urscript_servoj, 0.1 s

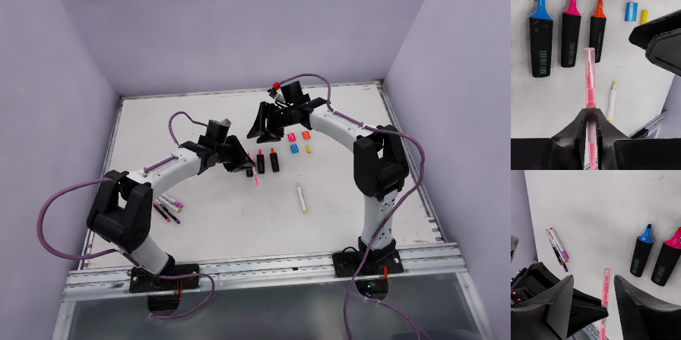R joints 24 115 91 -24 -34 39, 402 5 146, 26 74 -62, 10 -66 -74, 45. L joints -30 95 61 -14 16 -53, 320 27 110, 39 -56 -73, 13 -75 65, 9. Camera -137 27 889, 48 -2 -87, -7 -100 -2
servoj([0.4267, 2.0034, 1.5799, -0.4130, -0.6002, 0.6800]) # right
rq_move(126) # right
servoj([-0.5294, 1.6634, 1.0660, -0.2510, 0.2863, -0.9289]) # left
rq_move(230) # left

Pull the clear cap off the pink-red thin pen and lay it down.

servoj([0.4467, 2.0140, 1.5344, -0.3765, -0.5761, 0.7007]) # right
rq_move(124) # right
servoj([-0.5195, 1.6658, 1.0764, -0.2366, 0.2907, -0.9183]) # left
rq_move(255) # left
